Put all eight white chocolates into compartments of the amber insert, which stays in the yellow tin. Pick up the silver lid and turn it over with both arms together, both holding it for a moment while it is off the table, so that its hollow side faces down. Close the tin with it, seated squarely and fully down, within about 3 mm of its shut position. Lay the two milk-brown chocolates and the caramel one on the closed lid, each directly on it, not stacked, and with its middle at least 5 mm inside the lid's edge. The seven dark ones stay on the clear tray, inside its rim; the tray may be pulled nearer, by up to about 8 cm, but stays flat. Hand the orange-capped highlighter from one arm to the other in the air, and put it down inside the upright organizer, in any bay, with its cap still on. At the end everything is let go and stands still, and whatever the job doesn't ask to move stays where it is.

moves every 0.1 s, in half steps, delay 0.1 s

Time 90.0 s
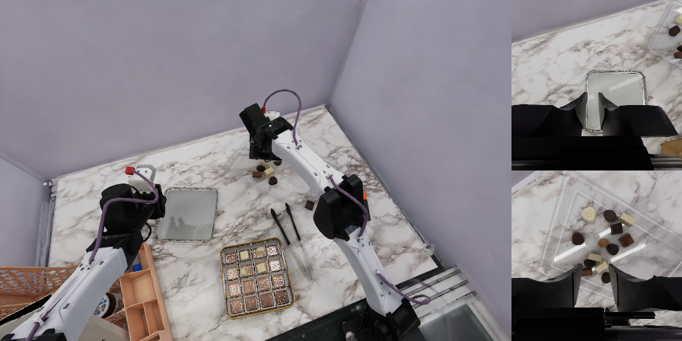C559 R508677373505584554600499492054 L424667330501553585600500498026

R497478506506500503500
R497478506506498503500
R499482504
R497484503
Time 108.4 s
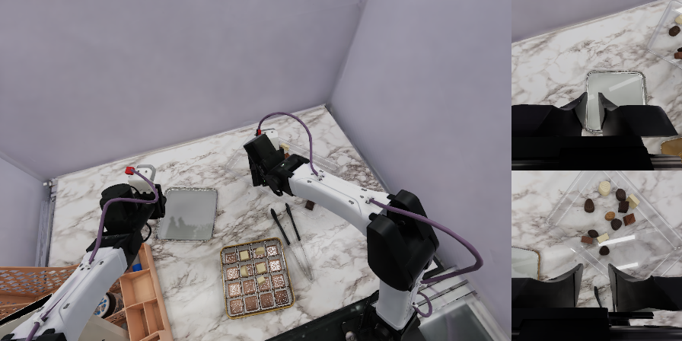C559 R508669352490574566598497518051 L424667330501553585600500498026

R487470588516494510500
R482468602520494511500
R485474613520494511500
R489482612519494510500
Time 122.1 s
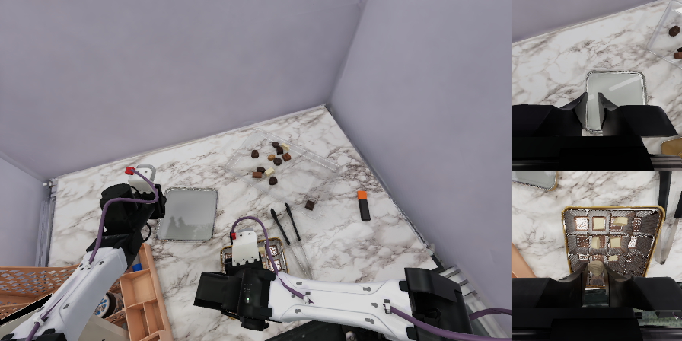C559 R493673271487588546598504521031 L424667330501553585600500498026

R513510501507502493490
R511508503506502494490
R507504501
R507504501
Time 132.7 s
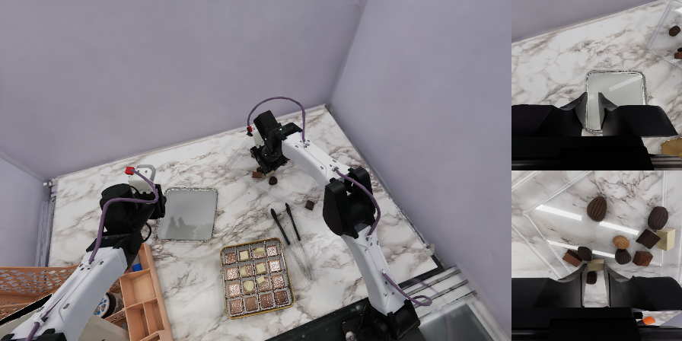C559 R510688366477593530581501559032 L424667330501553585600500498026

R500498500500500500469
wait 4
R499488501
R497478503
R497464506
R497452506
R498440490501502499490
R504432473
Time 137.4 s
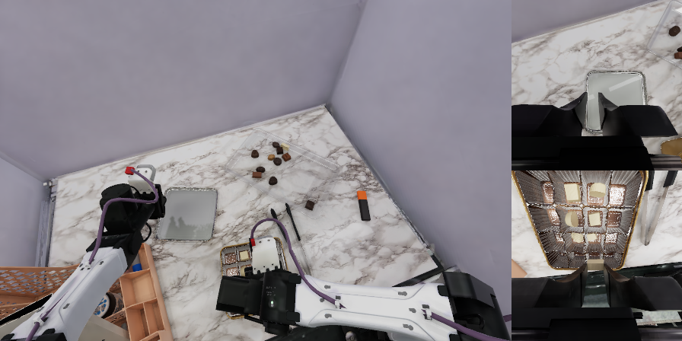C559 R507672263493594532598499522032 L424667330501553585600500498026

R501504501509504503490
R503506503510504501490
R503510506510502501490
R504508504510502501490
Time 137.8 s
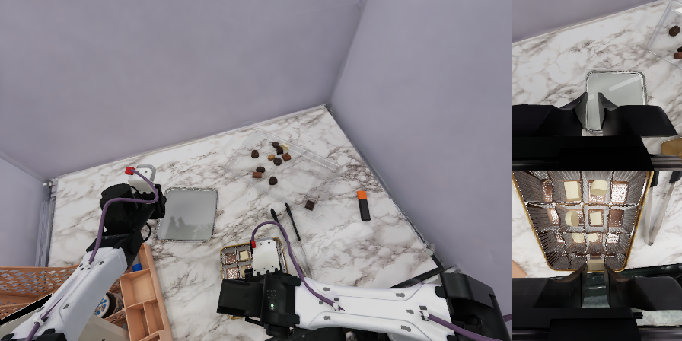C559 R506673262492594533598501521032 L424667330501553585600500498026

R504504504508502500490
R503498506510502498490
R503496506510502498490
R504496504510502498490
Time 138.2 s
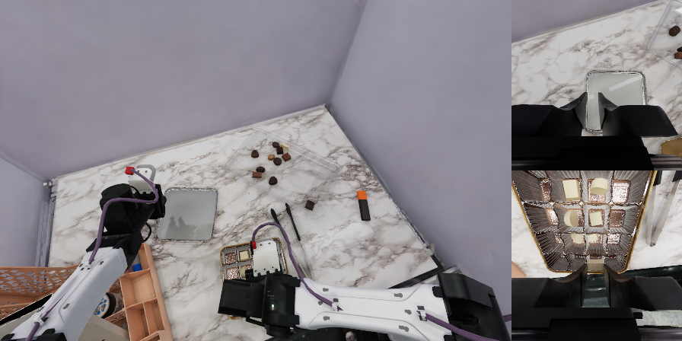C559 R506675262492594533598501521032 L424667330501553585600500498026

R504496504510502498490
R504496504507502498490
R506498506504502499490
R506498506
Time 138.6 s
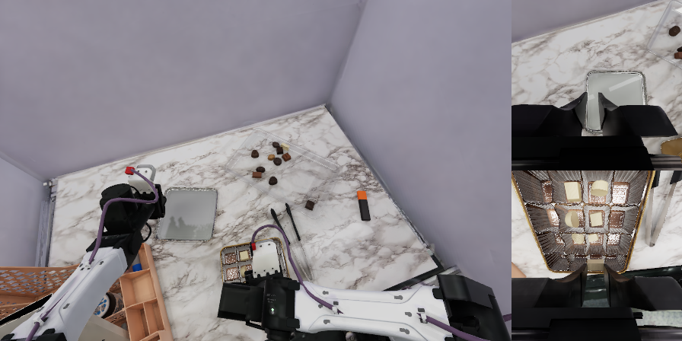C559 R506674262492593535598501521032 L424667330501553585600500498026

R506498503
R506498500
R506498500
hold
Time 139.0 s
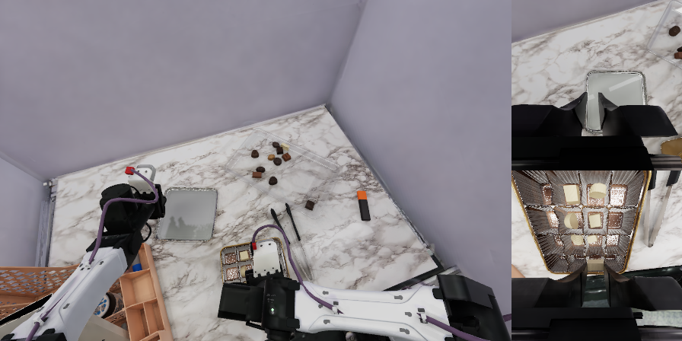C559 R506674263492593536598500520032 L424667330501553585600500498026

hold
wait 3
R499506499
R499512499
R499520499
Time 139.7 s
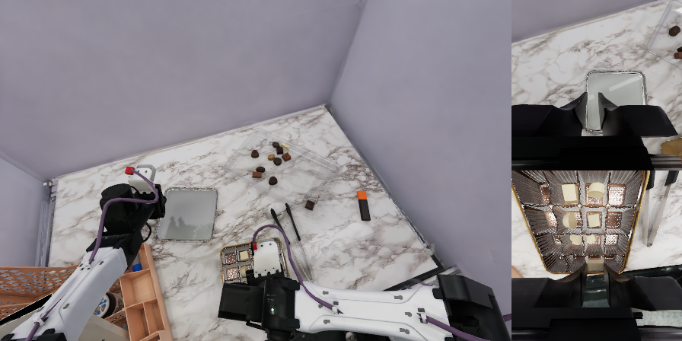C559 R507675263493593536598499520032 L424667330501553585600500498026

R496524499
R492518500
R490514499
R489510500
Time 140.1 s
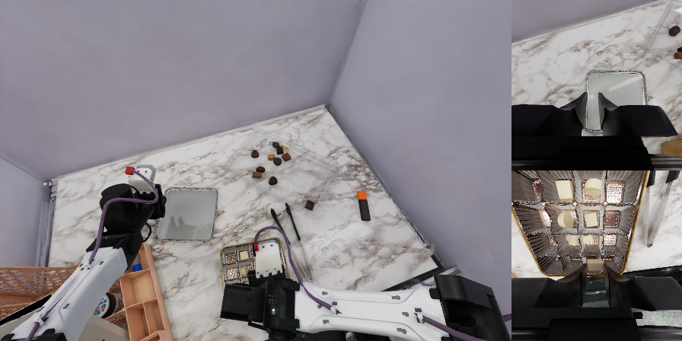C559 R508677263494593536598498520032 L424667330501553585600500498026

R490510499
R489510500500500503514
R490510499500500503506
R489510500500500503505
R494508500
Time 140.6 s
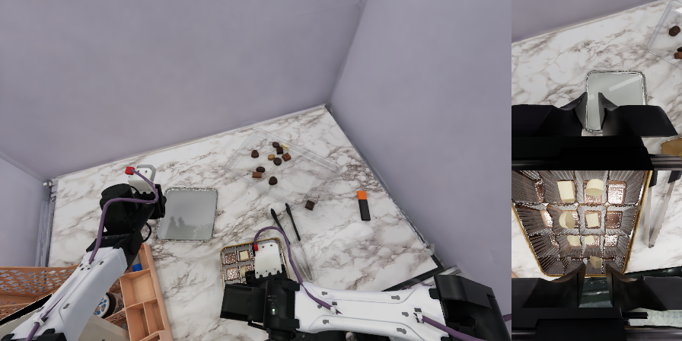C559 R507677263493593536598500520039 L424667330501553585600500498026

R497506500
R501504499
R504502499
R506466503
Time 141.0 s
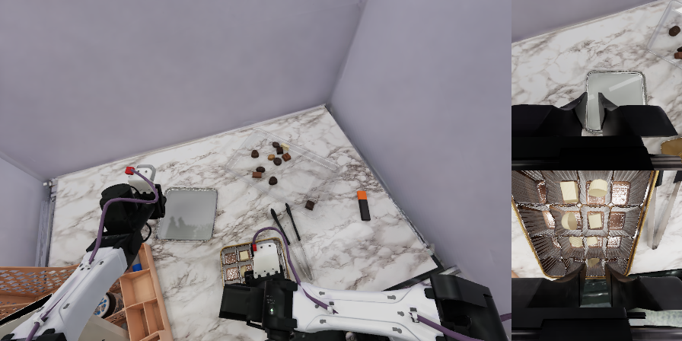C559 R506678263492593537598501520037 L424667330501553585600500498026

R507434507
R509414525503498500493
R508404541504494504493
R518422568506488506495
R527440584509482506500
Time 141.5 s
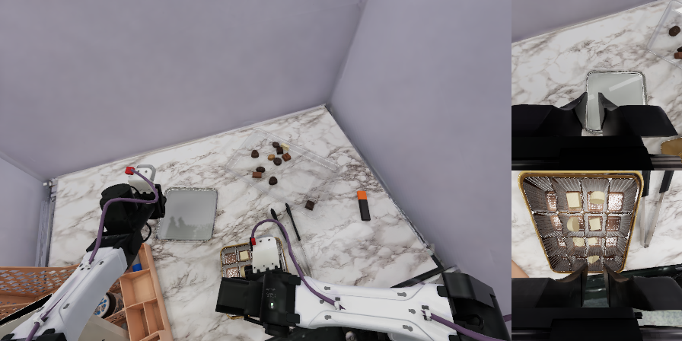C559 R506670266493593537598500520031 L424667330501553585600500498026

R522454580509480506500
R515468579509476508500
R513478579509472508500
R511484586509470508500
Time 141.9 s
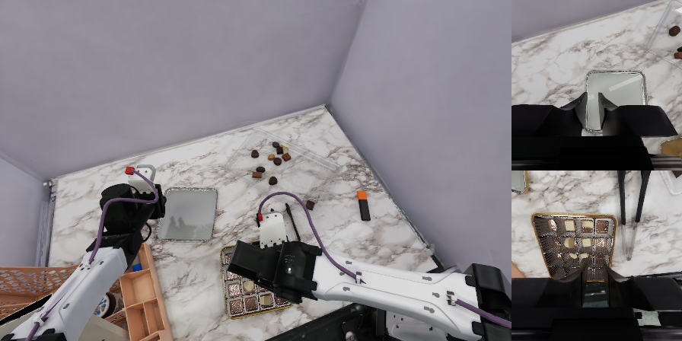C559 R511666279491591540597500524031 L424667330501553585600500498026

R508482592511470511500
R503478592512468514500
R501478590513468515500
R499474593513468515500
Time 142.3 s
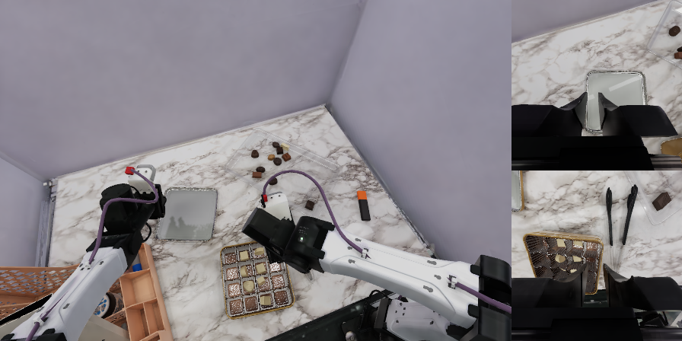C559 R515667293487590541595499531031 L424667330501553585600500498026

R497474595514466517500
R496476593514466517500
R496478596516466515500
R493482596514466514500
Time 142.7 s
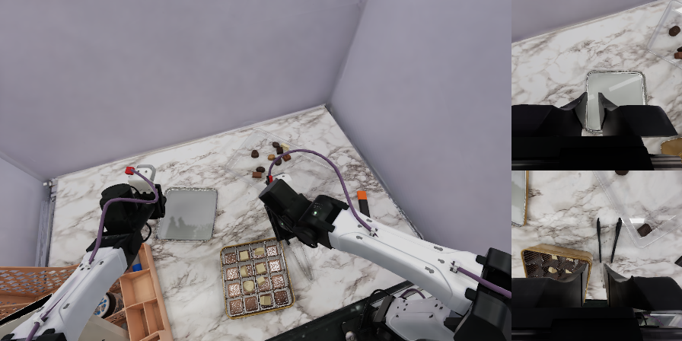C559 R518666307480588543592502539031 L424667330501553585600500498026

R492486598514466511500
R489482603516466512500
R485472611519468515500
R482464613521468518500
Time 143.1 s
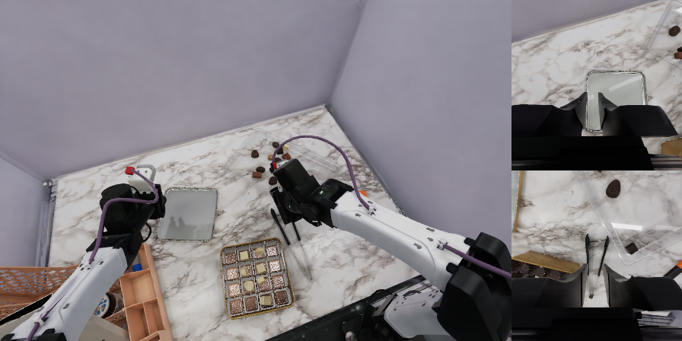C559 R522669320475588542588502548031 L424667330501553585600500498026

R485464613521468518500
R486466612521468518500
R486466612520468517500
R488466613520468517500
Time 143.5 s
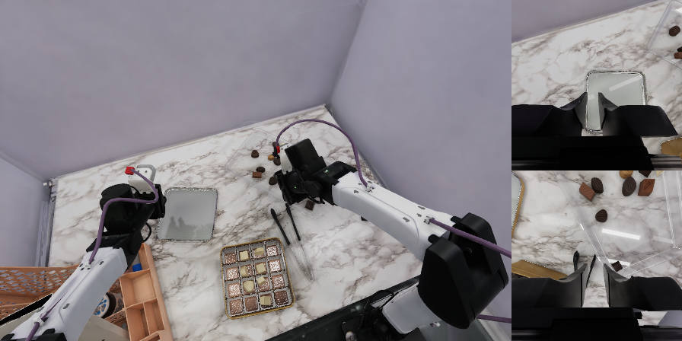C559 R524669334469585543583503555031 L424667330501553585600500498026

R488464613523466517500
R490464610523466517500
R492466609521468515500
R492464612521468515500
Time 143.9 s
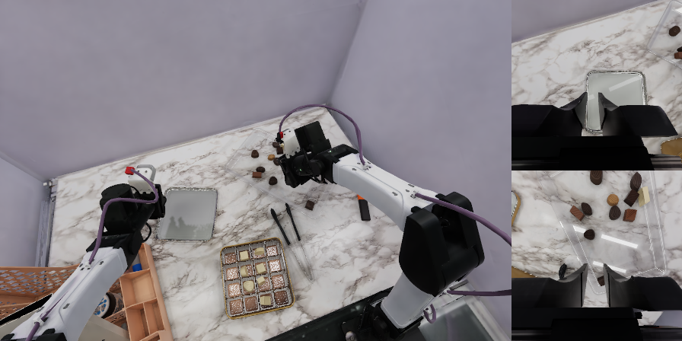C559 R527670349462582543577504563031 L424667330501553585600500498026

R492466606521468515500
R496472602520470514500
R499478596517470514500
R497480583516472512500
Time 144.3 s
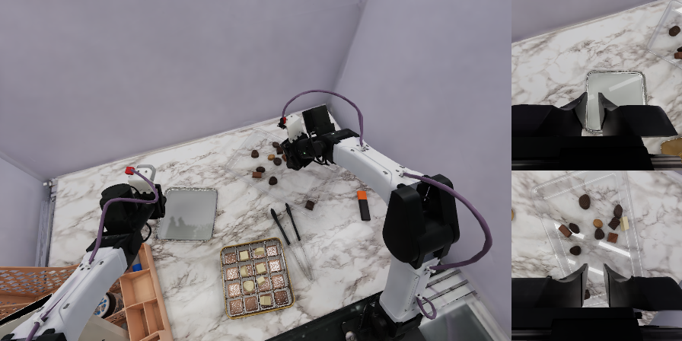C559 R528670365455578544571502570031 L424667330501553585600500498026

R497486581514472511500
R497488572513474510500
R495486571513476510500
R494484550510480510500
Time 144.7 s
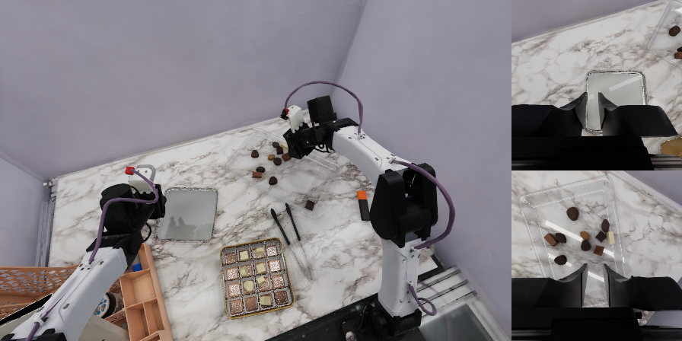C559 R530672378450575543566501575031 L424667330501553585600500498026

R495484540510482510500
R493482533509484508500
R491478536510484510500
R492480534510486510500
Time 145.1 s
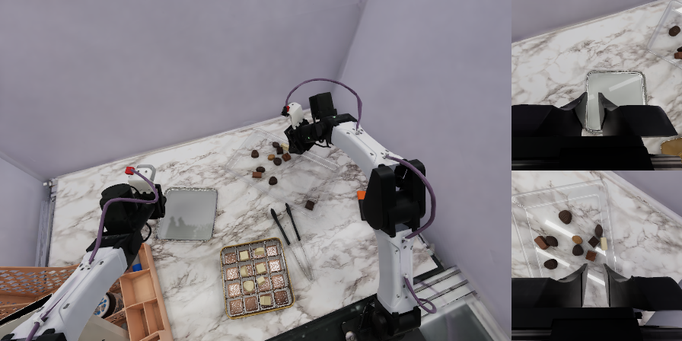C559 R531674384447574542563501578031 L424667330501553585600500498026

R495482528507488510500
R495480526507488510500
R493478527509488508500
R495476526509488508500
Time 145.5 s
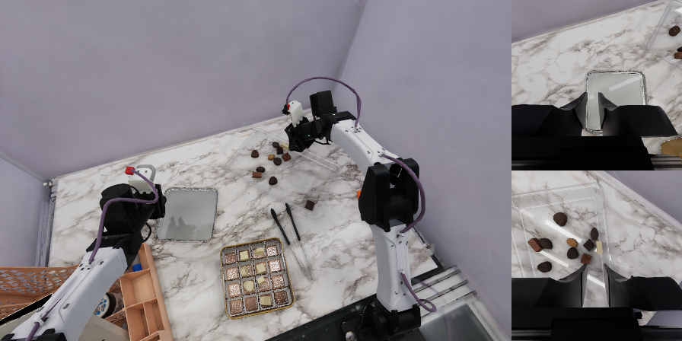C559 R531676387446573541561501579031 L424667330501553585600500498026

R492476523509488508500
R492476517509490508500
R492474511509490508500
R492472509509492508500
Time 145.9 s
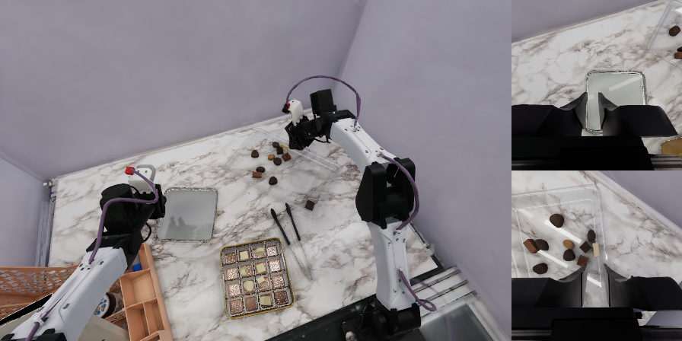C559 R532677389445573541560500580031 L424667330501553585600500498026

R492472509507492510500
R492472509507492510500
R492472509507492510500
R493474510507492507500
R493476510507494504500
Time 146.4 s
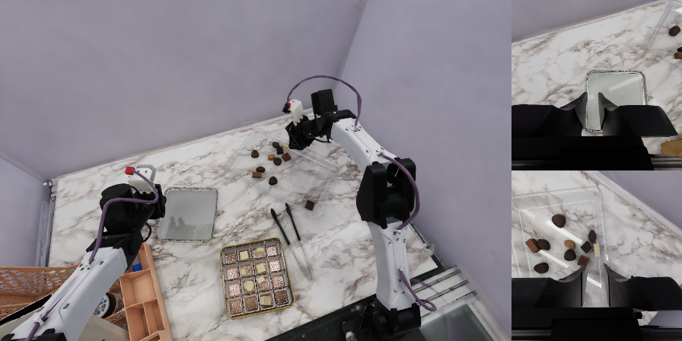C559 R531676389443572540559501581031 L424667330501553585600500498026

R494480509506496503500
R496496501
R500504497
R500506497
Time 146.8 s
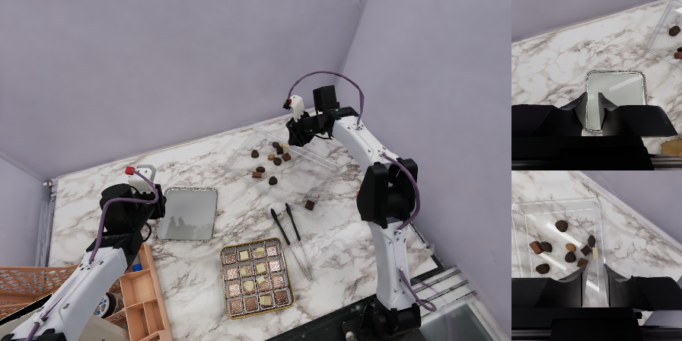C559 R531672391441569541557500582031 L424667330501553585600500498026

R500506497
R500506497
R501506499
R501506499
R500504500
R500504500
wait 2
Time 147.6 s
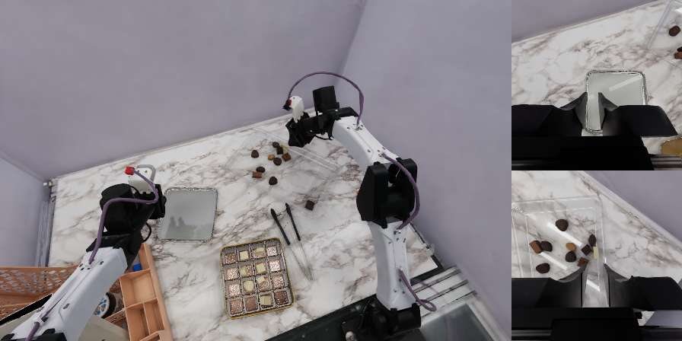C559 R531673390441570540557500582031 L424667330501553585600500498026

hold
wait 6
R490512504501496501491
R479524510503490503491
R472534515504486504493
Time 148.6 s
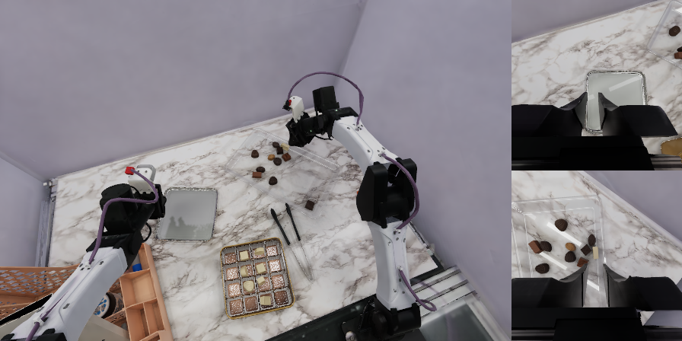C559 R531674391441570541557500582026 L424667330501553585600500498026

R471540516504484507500
R470532510504482507500
R473512507506486508500
R476494505507488507500
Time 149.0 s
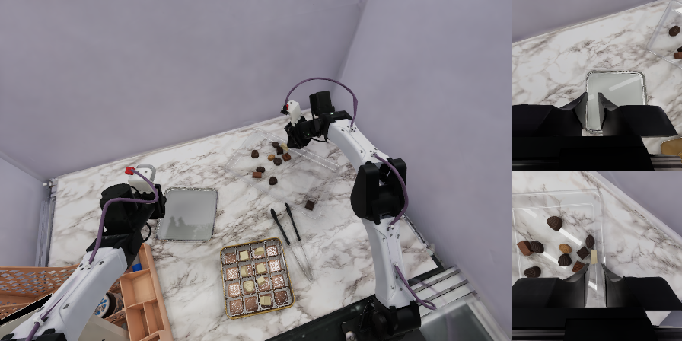C559 R530681393440570538554501584022 L424667330501553585600500498026

R479486502507490507500
R480486503506490506500
R480492503506492506500
R482498502506492506500
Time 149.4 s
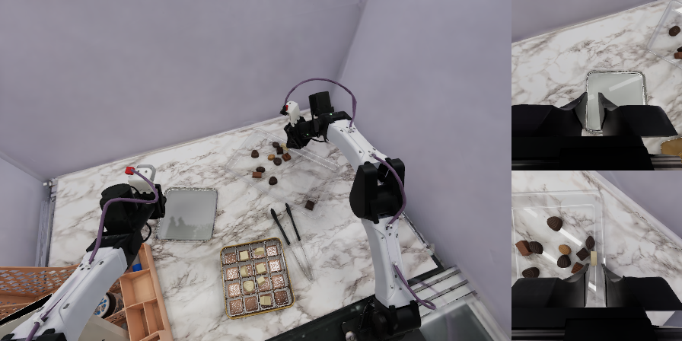C559 R529681394438569538553500585022 L424667330501553585600500498026

R484514496503494503500
R486522495501494504500
R487530490
R489530489
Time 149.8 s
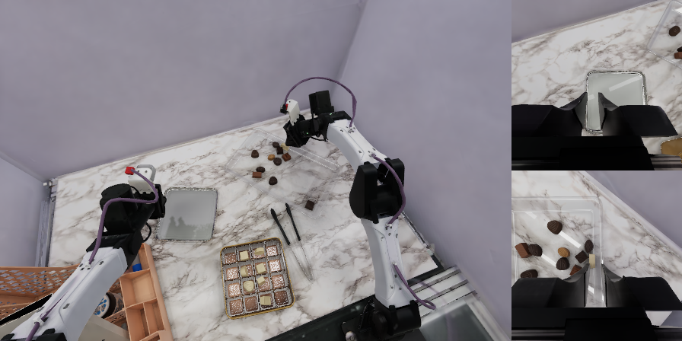C559 R528680395437567539552499585022 L424667330501553585600500498026

R489528492
R490522493
R490518493
R490520490
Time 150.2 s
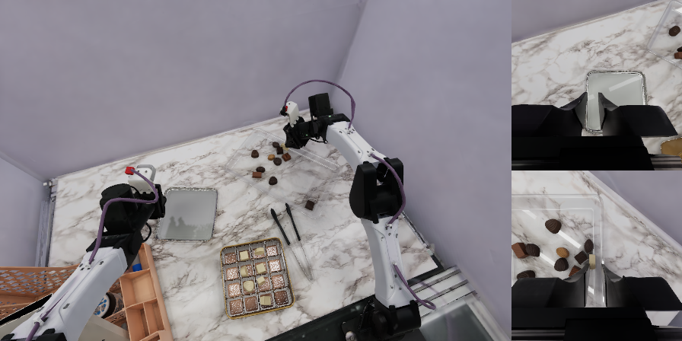C559 R528682395437567539552499586022 L424667330501553585600500498026

R491520489
R491520489
R491518489
R493512493
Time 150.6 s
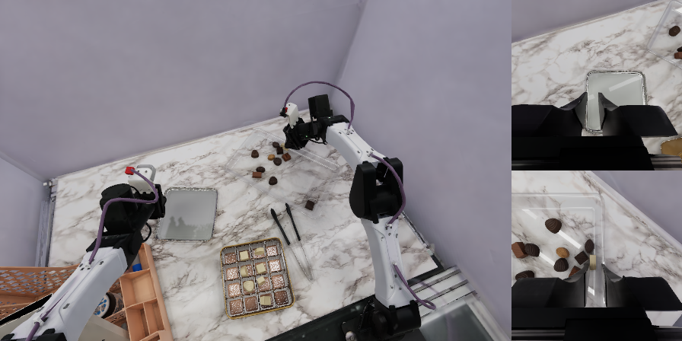C559 R527683395436566539551499586022 L424667330501553585600500498026

R497512492
R498512490
R498512490
R501510490496500496500
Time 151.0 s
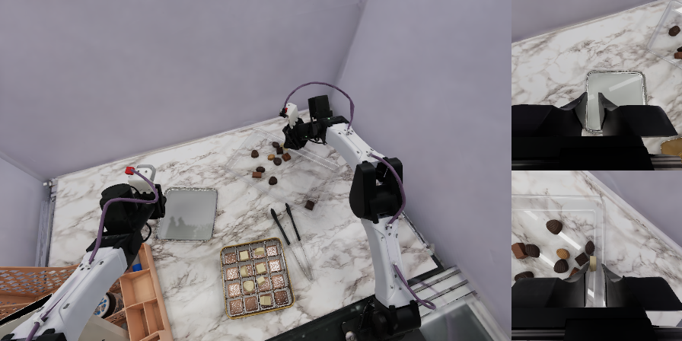C559 R527683395434565539550499587022 L424667330501553585600500498026

R501504490494502494500
R501498493494502494500
R501492493494502494500
R501486493494502494500
R503480497496502496500
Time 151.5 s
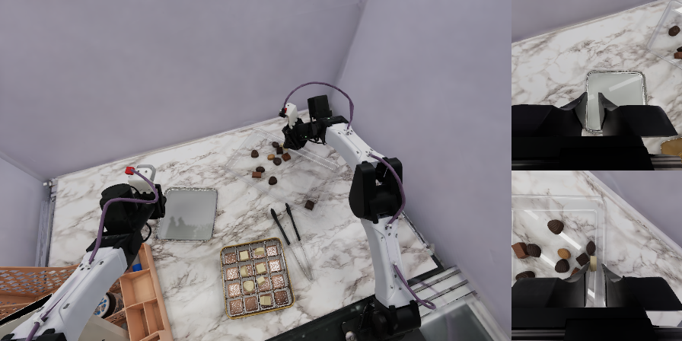C559 R526683394434566537549500587022 L424667330501553585600500498026

R507468507
R510452513
R512438514504504499500
R517428511504504499500
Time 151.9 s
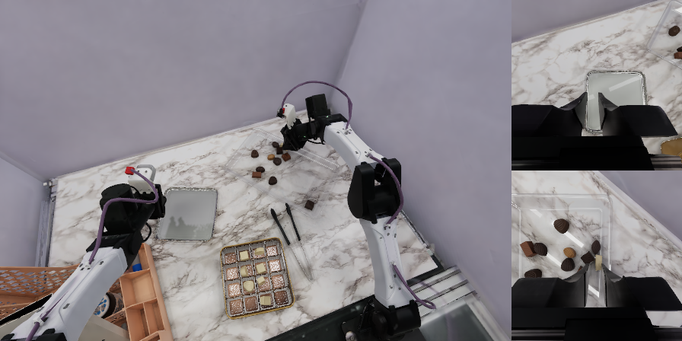C559 R525682392435567535548502588022 L424667330501553585600500498026

R524428507504506499500
R531448500503506497509
R535458498503506497509
R534456499506504500507
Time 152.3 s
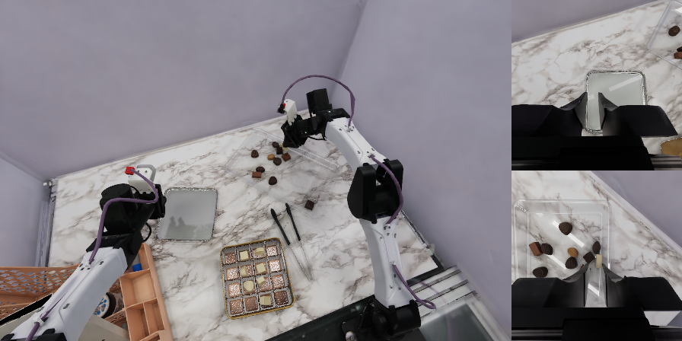C559 R525679391435568533548503588027 L424667330501553585600500498026

R535448501508504500500
R538434506513506501500
R538418515517506503500
R533410524521506504500
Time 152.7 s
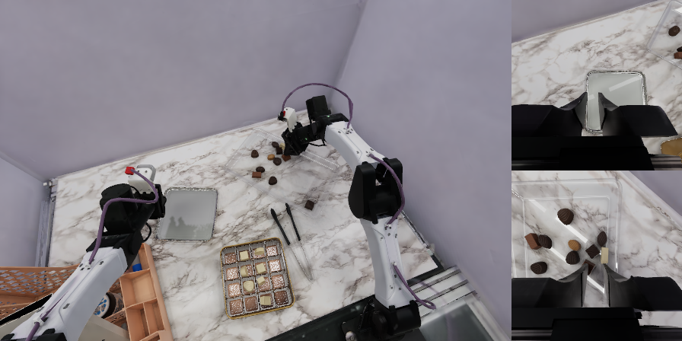C559 R527685387436572529548508588030 L424667330501553585600500498026

R526406531524506504500
R520412528521504504500
R519416527520504505500
R519418527518504504500
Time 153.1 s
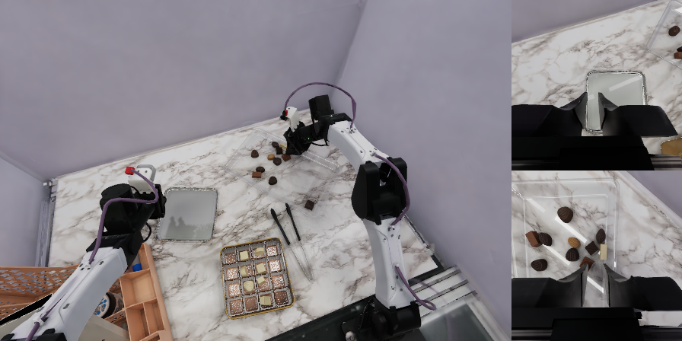C559 R529683387436571530548506587030 L424667330501553585600500498026

R519420527518504504500
R517422525518504504500
R512434520516504504500
R503454514511502503500
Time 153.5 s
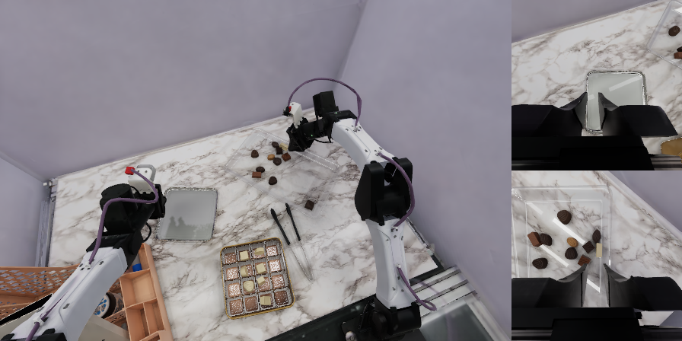C559 R531677389436569534549503587030 L424667330501553585600500498026

R496482507
R493508502
R494522497
R496524496
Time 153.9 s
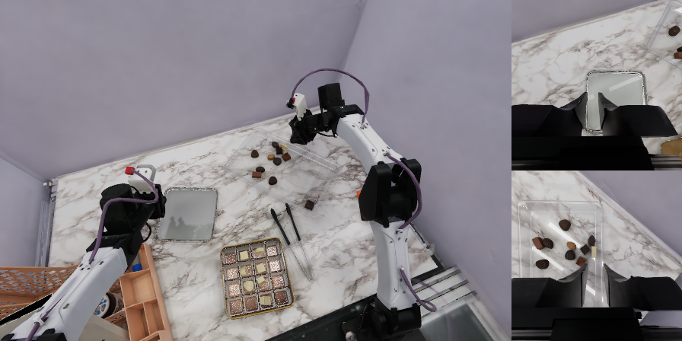C559 R532670391436566539550498587030 L424667330501553585600500498026

R496524496
R497524497
R500524497
R500522497
R501524496
R500522497
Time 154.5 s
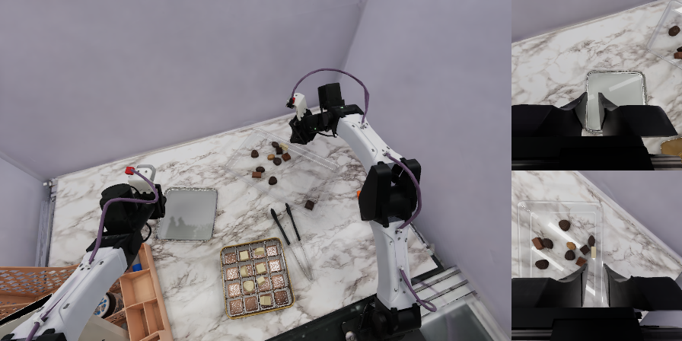C559 R532670391436566539550498587030 L424667330501553585600500498026

R500514497
R500506497
hold
R501496499
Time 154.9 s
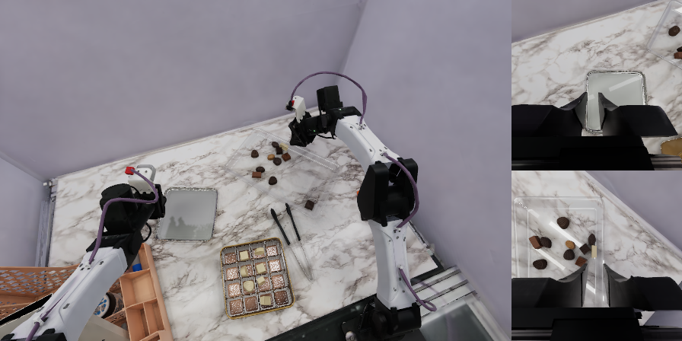C559 R532673391436567537550499587030 L424667330501553585600500498026

R501496499
R501496499
R498510493499500496470
R497524486496500493470
R500538483496500490480
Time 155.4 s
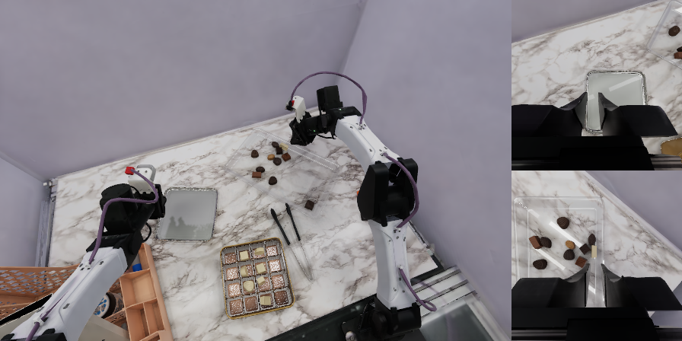C559 R532673391436567537550500587010 L424667330501553585600500498026

R500550480493500487500
R498550484496500487500
R497540492500500492500
R498538493500498492500
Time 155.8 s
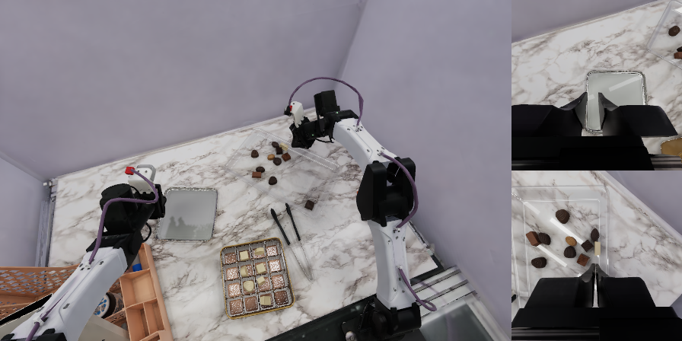C559 R532678389438570535550502586000 L424667330501553585600500498026

R500536497501500493500
R500528503506500494500
R500532503504498496500
R499534499
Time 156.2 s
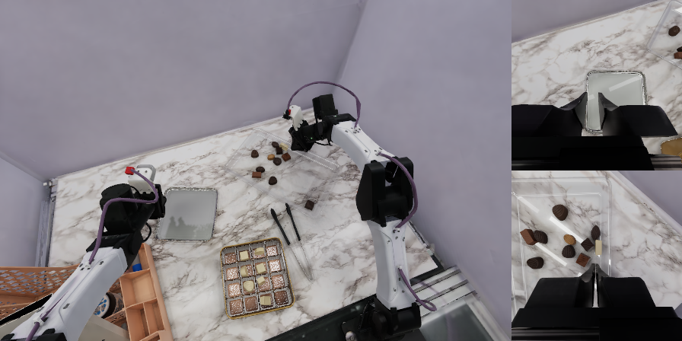C559 R532682388439571534551502586000 L424667330501553585600500498026

R497528503504498496500
R497528503504498496500
R497530500
R499532499
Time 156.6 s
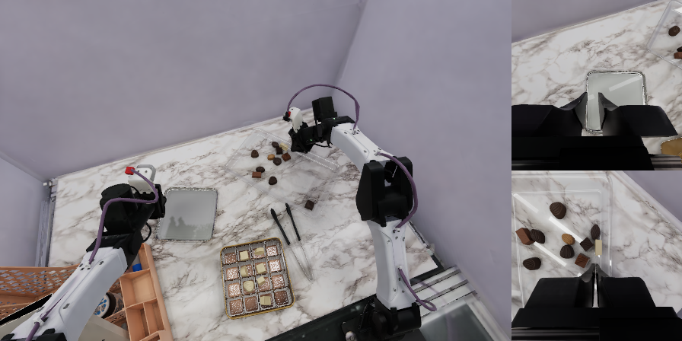C559 R532683388439571535551501586000 L424667330501553585600500498026

R499530499
R500530497
R499526499
R499524499
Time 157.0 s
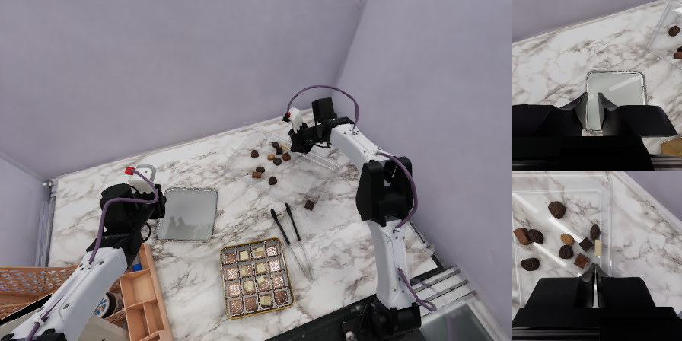C559 R532684388439571535551501586000 L424667330501553585600500498026

R500524497
R500522497
R499518496
R499508499
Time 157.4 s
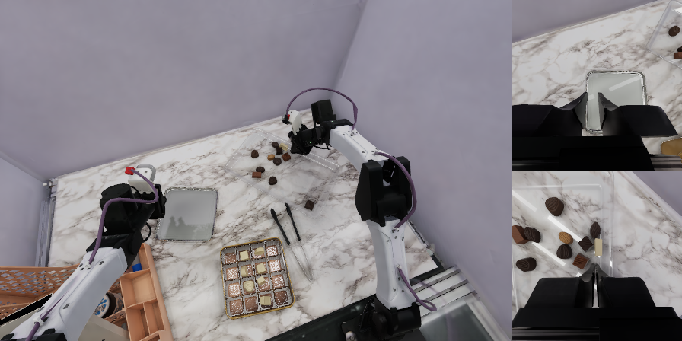C559 R532687388439572535550500587000 L424667330501553585600500498026

hold
R501496501
R501494501
R501494501
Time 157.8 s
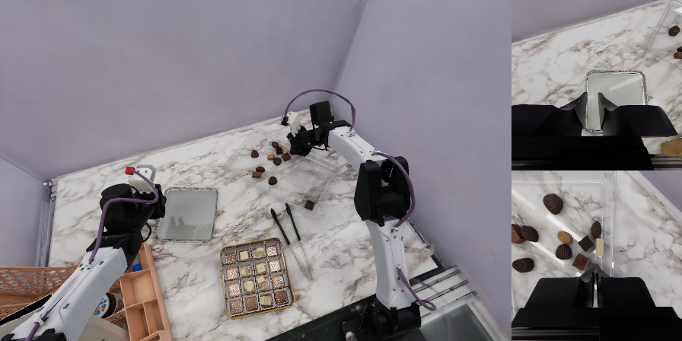C559 R531688388440572535550500587000 L424667330501553585600500498026

R500494500
R500494500
R501494501
R500496500
R500496500
R500496500
R501496501
R500496500
R500496500
R500496500
R500496500
R500496500
R500496500
R496496501
R489496503
R485496504
R479496505
R475496506
R473502505
R475508503
R477514503
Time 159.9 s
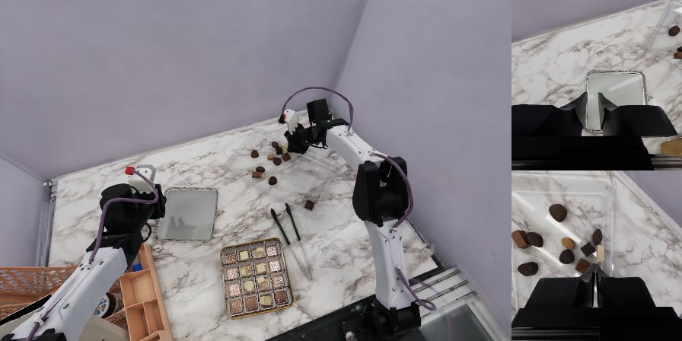C559 R528685389439571536549498587000 L424667330501553585600500498026

R479518502493504499500
R479518502493504499500
R479516502494504500500
R479514499
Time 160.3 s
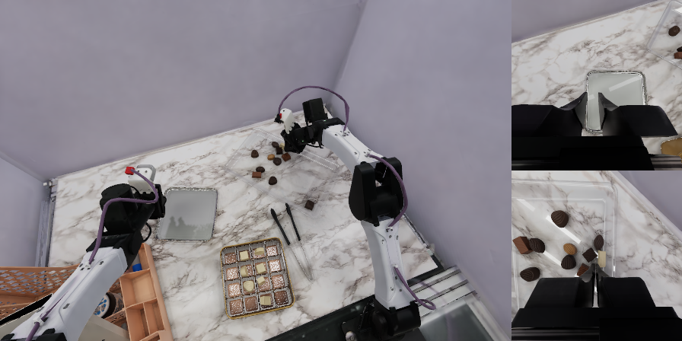C559 R525685389439571536549498587000 L424667330501553585600500498026

R479514502
R477512503
R477512506
R477514503
